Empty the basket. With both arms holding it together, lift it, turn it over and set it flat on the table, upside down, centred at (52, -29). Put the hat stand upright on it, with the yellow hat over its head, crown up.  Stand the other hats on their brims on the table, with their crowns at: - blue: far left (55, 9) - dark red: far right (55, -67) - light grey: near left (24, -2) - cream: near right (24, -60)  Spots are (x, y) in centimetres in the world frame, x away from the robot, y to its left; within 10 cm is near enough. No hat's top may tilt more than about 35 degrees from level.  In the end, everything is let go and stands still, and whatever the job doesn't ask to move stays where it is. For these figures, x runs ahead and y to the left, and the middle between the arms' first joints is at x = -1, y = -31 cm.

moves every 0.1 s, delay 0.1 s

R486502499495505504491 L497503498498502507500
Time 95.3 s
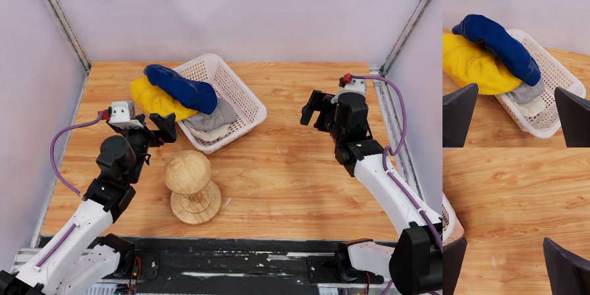C559 R565687390496540592597522494087 L454669374516498599594469484086

R473504499490511507491 L494505496496503514500
R461505499486516510485 L492507494494505520494
R458499501486521512491 L490503493495507523494
R465498499487526512485 L491497492496509525492
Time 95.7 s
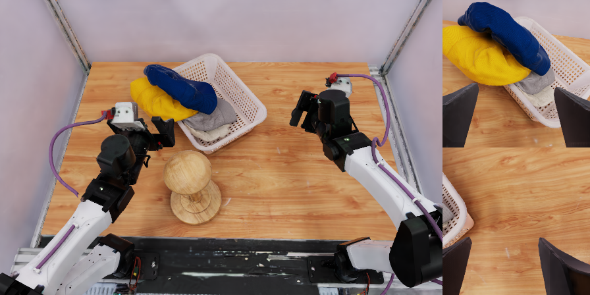C559 R552690389498551586595527487070 L452674373517508598597481485081

R470500498486529511491 L492495492497511525500
R471504496486531510485 L493496491496512526494
R471507495486531509490 L493498491496513526500
R470511493487529508490 L494497491497513524494
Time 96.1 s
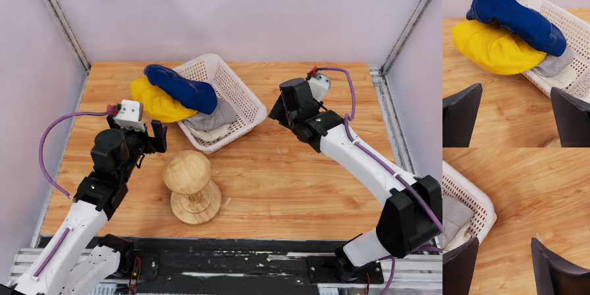C559 R539690390507562578588533466057 L449676371521517596598499479076

R470512492488527507500 L495497492498512522500
R474512492490524506500 L496496493499511519500
R474512493491522505500 L497494494500511517500
R473513493491521505500 L496492495500511516500
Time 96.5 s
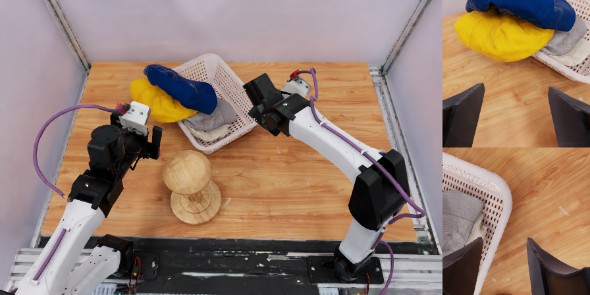C559 R526696389515573567576534445050 L446679369525528593594517469072

R472512494492519504500 L496490496501511515500
R480509493494516502500 L497489497501509512500
R485508492495514501500 L499489497502509510493
R489505492495512500500 L499490497502508509493
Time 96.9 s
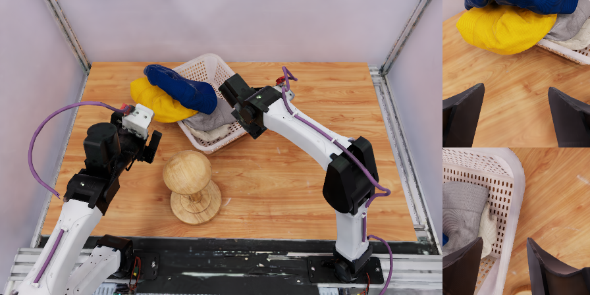C559 R515701389519579558565533432050 L444680368528534590588528462071

R488503495496511501500 L499489498502508508495
R488504495496509500500 L499487499503507507500
R490504493496508499500 L500485500503506505500
R492503493497506499500 L501486500503505504500
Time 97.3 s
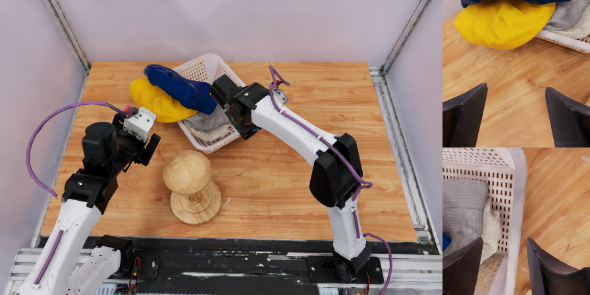C559 R511703389522582553558532425050 L443681367530537588584533457065

R493502493497505499500 L500486501503505504500
R494502492497504499500 L500487501503505504500
R493501494497504500500 L500487501503504503500
R493501493497504500500 L501487501503504503500
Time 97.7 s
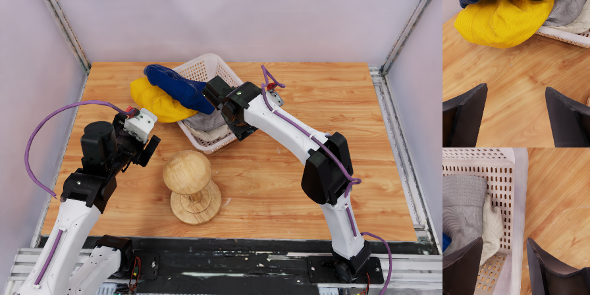C559 R508704389524583550554532422050 L443681366531539587582536455065

R495500494497503499500 L501486502504504502500
R498499493498502498500 L501485502504503501500
R500498493 L501484503504503501500
R501498493 L502484503504502500500
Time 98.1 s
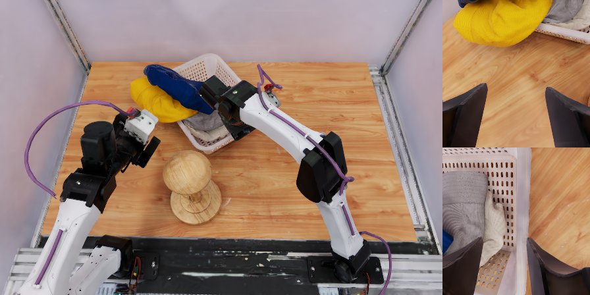C559 R506705389524584549552531421050 L443681366531540586580537454065

R501498494 L502486502504502500500
R501498495 L501492501
R501498496 L501497501
R501498498 L500498501
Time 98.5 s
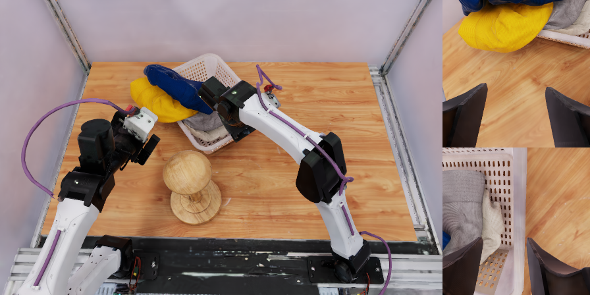C559 R506705387524584548552530420050 L443678366533538587579539453065

R502499499 L500498501
R502500501 L500498501
R502500502 L500498501
R501500502 L500498501
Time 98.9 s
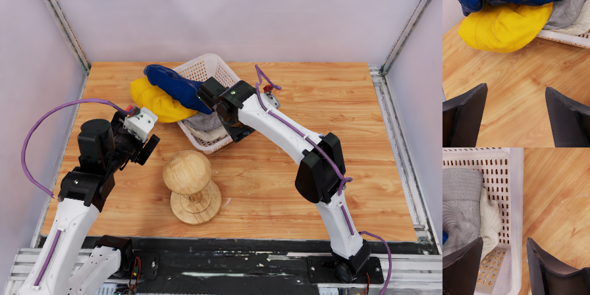C559 R506705387525585547552529420050 L443678366533538587579539453065

R501499502
R501498502 L500498501
R501498502
R501499502
R501499502
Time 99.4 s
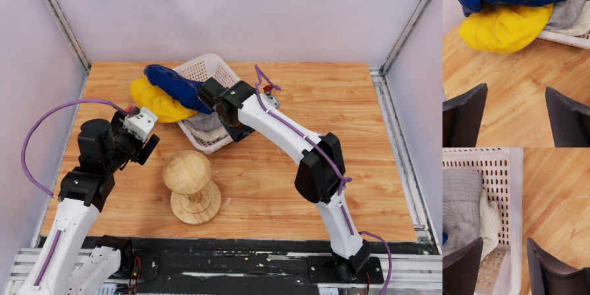C559 R506705387526584547552529420050 L443678366533537587579539453065

hold
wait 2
R500509501
R500517501
R500524502
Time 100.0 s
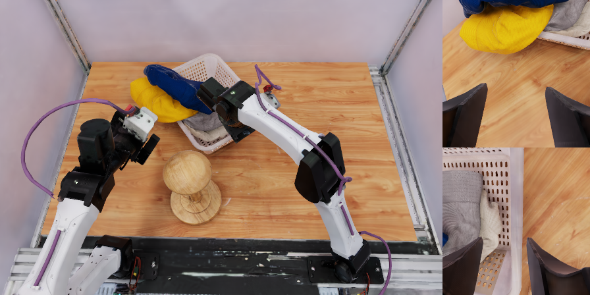C559 R506705387526584547552529420050 L443678367533537587579539453065

R501526501
R500520503
R499512504
R499508504502500502500
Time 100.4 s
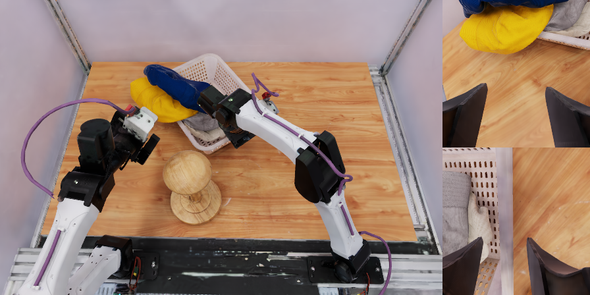C559 R507713387527584546553527419050 L443678367533537587579539453065

R500506504
R501509502
R502510502
R502510502
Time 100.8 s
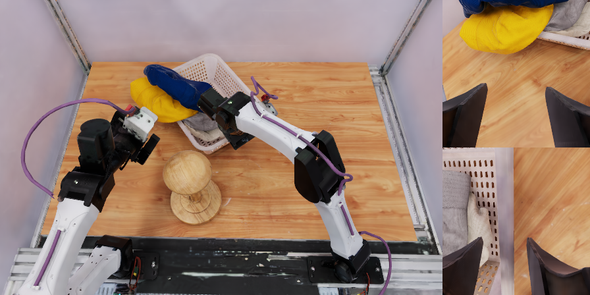C559 R506715387526584547552529420050 L443678367533537587579539453065

R503510502
R503507501
R503504501
R503502501500500501492
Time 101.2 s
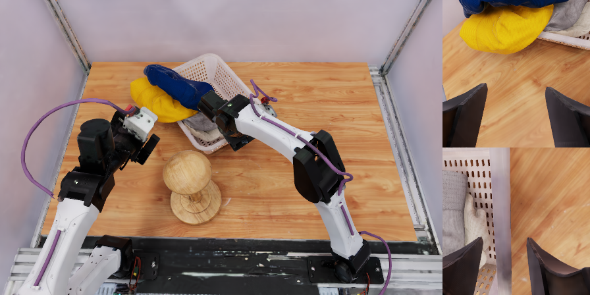C559 R506718388526584547552529420050 L443678367533537587579539453065

R503502501500500501492
R504502501500500500484
R503501500500500500484
R501497500500499501484
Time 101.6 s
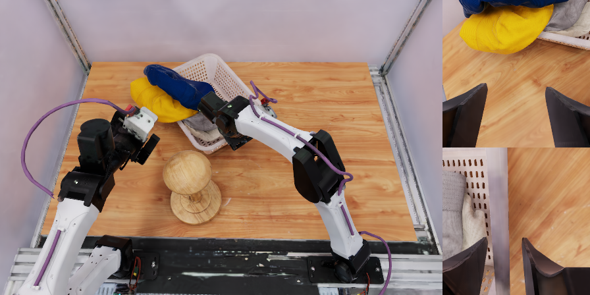C559 R506719387526584547552529420035 L443678367533537587579539453065

R500496500500499501484
R500496500500499501484
R500495500500500501487
R500495499500500501490
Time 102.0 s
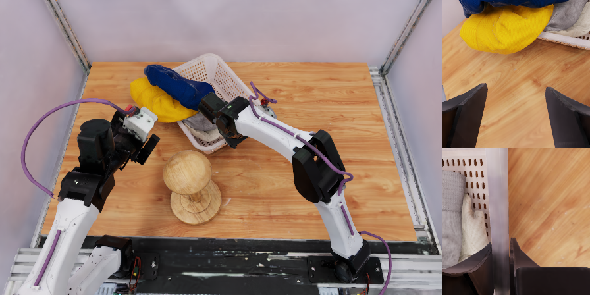C559 R506719388526584548553529420013 L443678367533537587579539453065

R501495498499500500492
R501495498499500500495
R501496498500500501495
R501495499
R500496499
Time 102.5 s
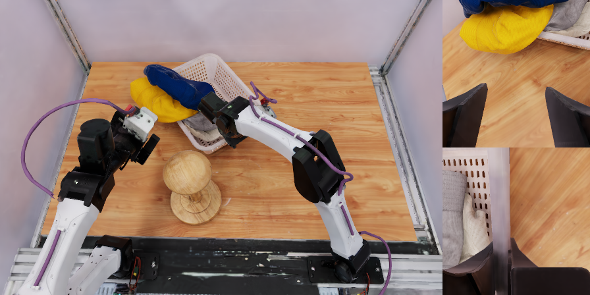C559 R506719388526584548552530420012 L443678367533537587579539453065

R500497498
R500498499
R500498499
hold
hold
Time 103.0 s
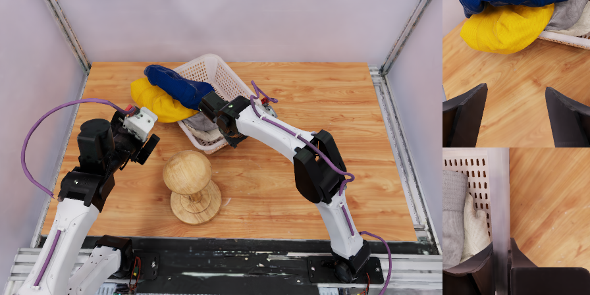C559 R506718388526584548553529420012 L443678367533537587579539453065

hold
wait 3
R503501502500498500490
R508501504500495500490
R513501507500492500490
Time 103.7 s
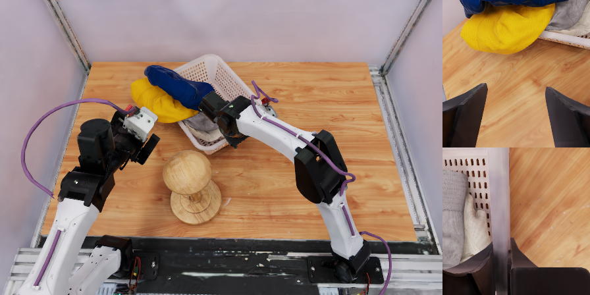C559 R507718387525584548553529420012 L443678367533537587579539453065

R516500510500490500490
R516501513500488500490
R515501515500486500490
R515502517501484500490
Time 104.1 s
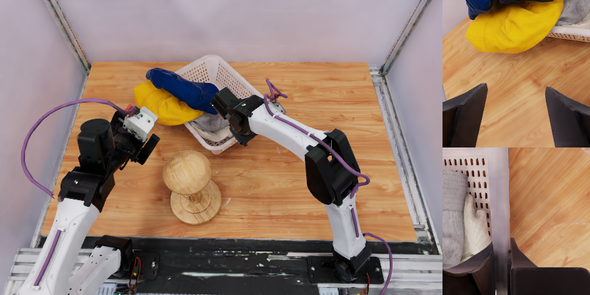C559 R514718389521585549559528425012 L443678367533537587579539453065

R515502519501483500490
R515503520501482500490
R514503521501480500490
R514503522501479500490
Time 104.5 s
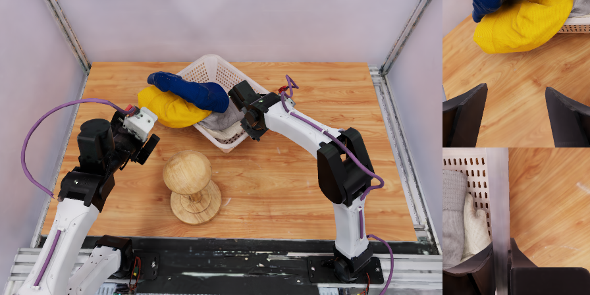C559 R520717393516585550567528431012 L443678367533537587579539453065

R514503522501478500490
R513502523501477500490
R511503523501476500490
R510503523501476500490
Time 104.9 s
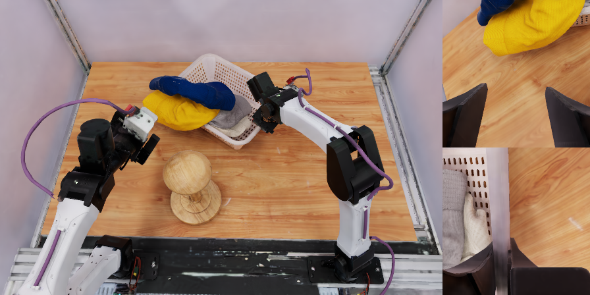C559 R529717400507585552577528443012 L443678367533537587579539453065

R509503523501475500490
R507503524502475501490
R506504526502475501490
R503504529502475501490
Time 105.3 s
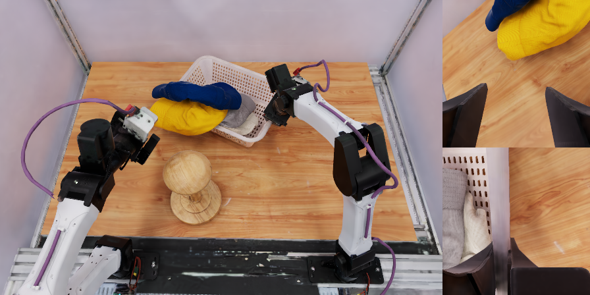C559 R535717404499586551584528454012 L443678367533537587579539453065

R501504532502475501490
R498506533502476501490
R499508531501477502490
R498509528501479502490
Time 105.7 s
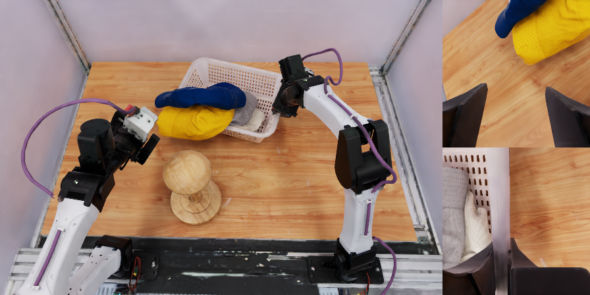C559 R540716411490585551591528470012 L443678367533537587579539453065

R498510525500480502490
R495511520500484502490
R494511517500485502490
R493511515500486502490
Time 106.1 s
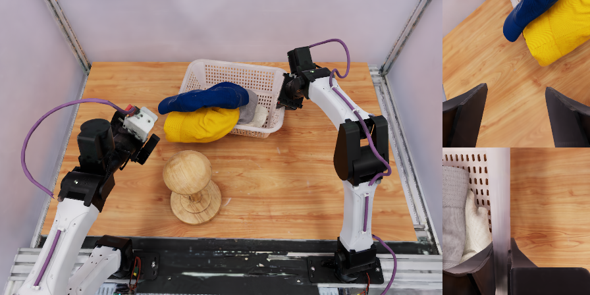C559 R543715416484585550594529482012 L443678367533537587579539453065

R493511515500487501490
R493512514500488502490
R493513514500489502490
R494514514499489502490
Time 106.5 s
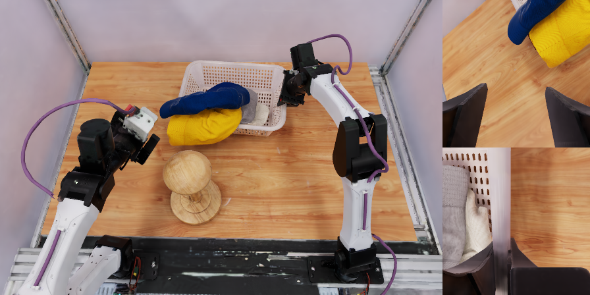C559 R544715418480585549595529489012 L443678367533537587579539453065

R494514515499489502490
R493514513499491502490
R493514509499492502490
R492513507499494501490
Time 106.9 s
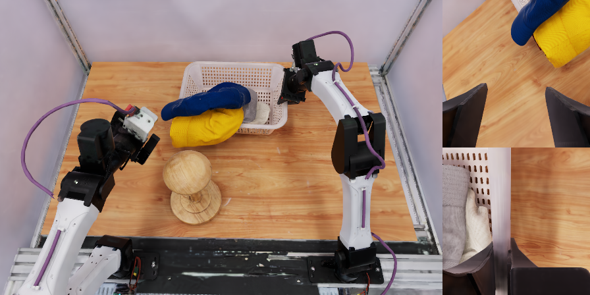C559 R544715420478585547595529493012 L443678367533537587579539453065

R492513507500494501490
R492513508500494501490
R492513508500494502490
R493513507500495501490
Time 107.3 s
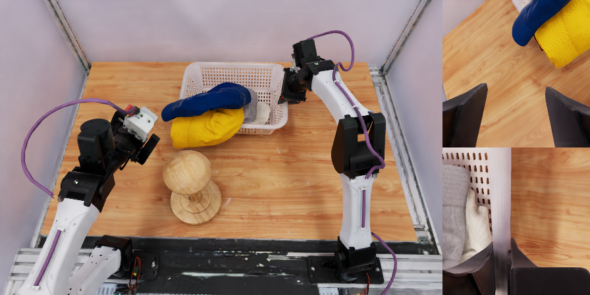C559 R544715421477585547596529495012 L443678367533537587579539453065

R494512504500497501490
R496508503
R496504502
R497502502
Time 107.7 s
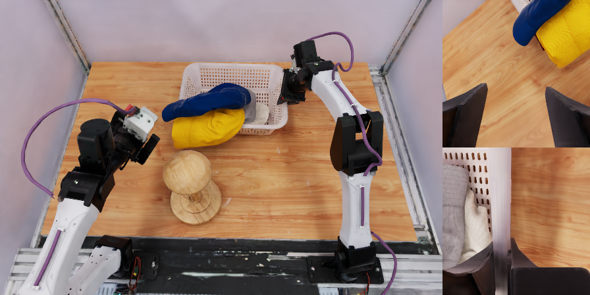C559 R544718422474585546595531497012 L443678367533537587579539453065

R497502501
R498502500
R498502500
R498502499
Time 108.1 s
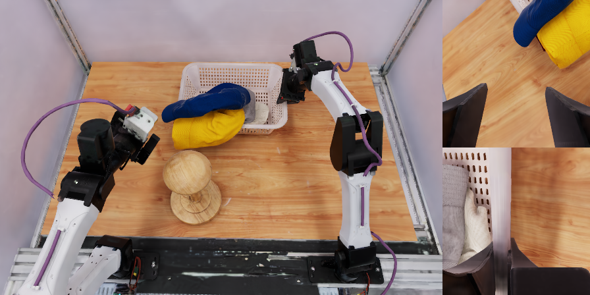C559 R544718423473584546595531498012 L443678367533537587579539453065

R499502499
R500503499
R501503498
R502503498
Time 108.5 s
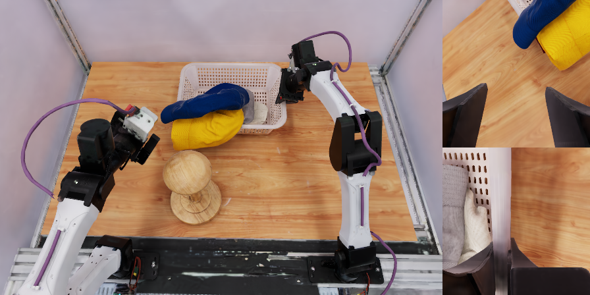C559 R543718423473584547595531499012 L443678367533537587579539453065

R502503498
R502502498
hold
hold
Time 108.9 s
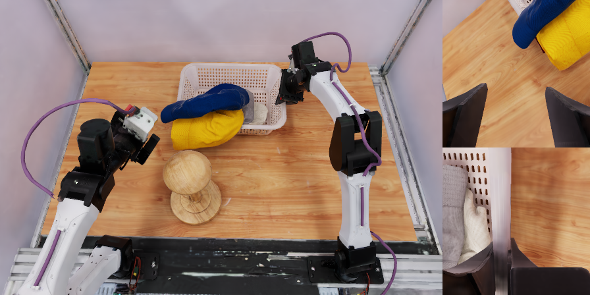C559 R543718422473585546595531498012 L443678367533537587579539453065

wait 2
R502499500
R501499500500500500536 L503509510500504507500
R501499500500500500536 L507517521500508514500
R501498500500500500532 L510525531501511521495
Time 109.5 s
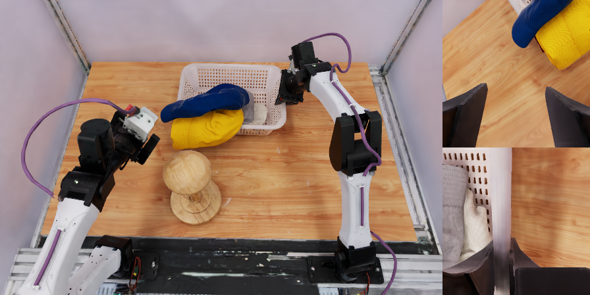C559 R543719422473585546595531498029 L443678367533538586578540452065

L512527537502514524495
R501498500 L513522538505516525494
L511517539508517525500
L512511540510518525500
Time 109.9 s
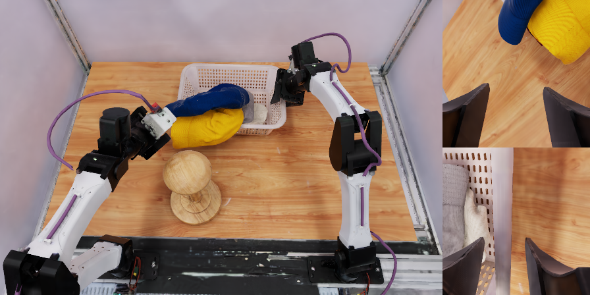C559 R543719422473585546595531498046 L446691377533551579563551441060

L513511541510519524500
R502484497504500500500 L511505530509514518500
R503469494508500500500 L507498518508510511500
R504455492512500500500 L505491508508506506500
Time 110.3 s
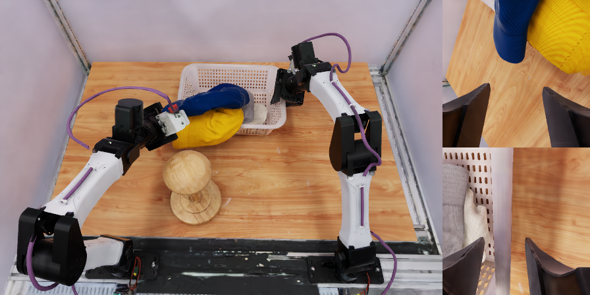C559 R543720421474585545595530498046 L448698387534556575541563434059

R503449496514500500500 L504489505507504503500
R503438497519497502492 L504491504505503502500
R503440492520495504492 L504492503504503501500
R504447484518492504493 L503494502503502501500
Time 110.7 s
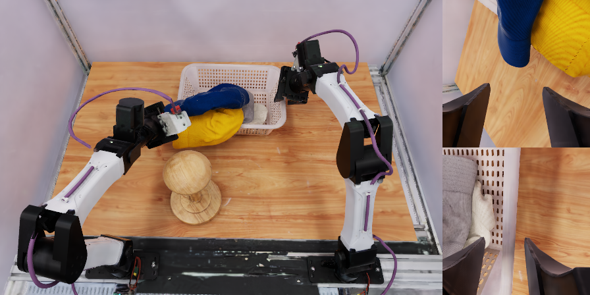C559 R544710418474581552595530501042 L448696388534554577538566436059

R505445483519491506489 L502495501
R504441484521489507492 L502496500
R504442483521489507493 L501497500
R505442481522489507489 L500498500
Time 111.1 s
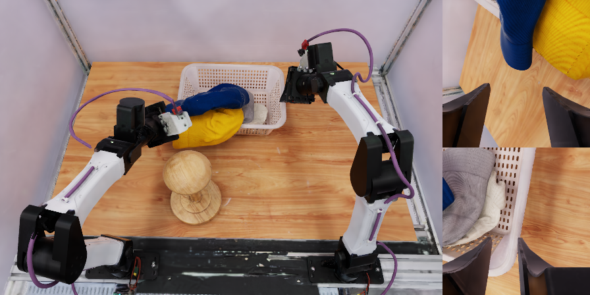C559 R546698410467573560594532512030 L449696388535553577537568436059

R503443480522489507492
R502446479522489507493
R501447478521489507490
R500448476521489508492
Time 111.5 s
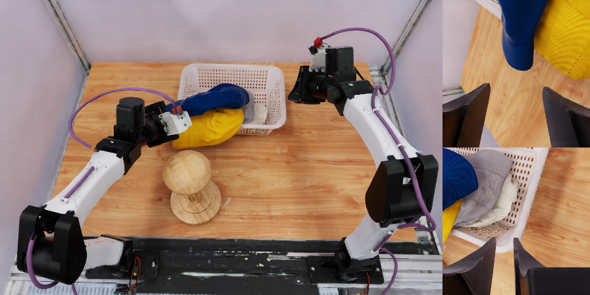C559 R548686403459561568591533525019 L449695389535553577537568437059

R498453477519490507493
R496456475513493514500
R495458475507495520500
R494462472501497526500
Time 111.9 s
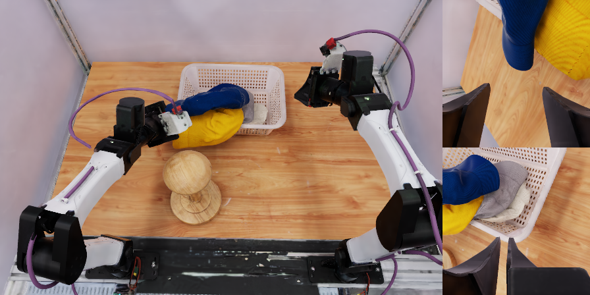C559 R548675395451549572587535536010 L449695389535553577537568437059

R493463469496498529500
R489464465494497531500
R487463463493496531500
R487466464493496530500
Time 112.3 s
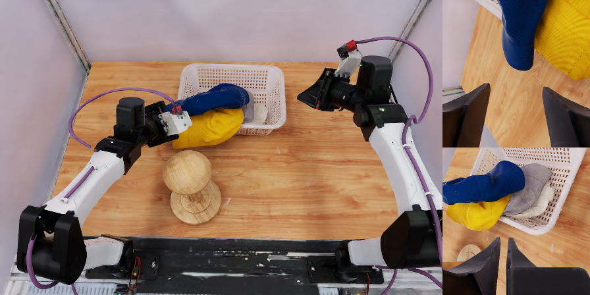C559 R548667387441539571577555534010 L449695389535553577537568437059

R488469468493496527500
R489473473493496524500
R492479481495496518500
R494482484496496515495
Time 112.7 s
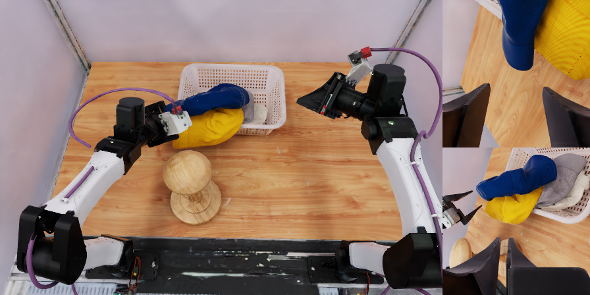C559 R545660378433530568562572530010 L449695389535553577537568437059

R495484486497497513495
R496485486497497512494
R496485486498497511500
R497485487499497510500
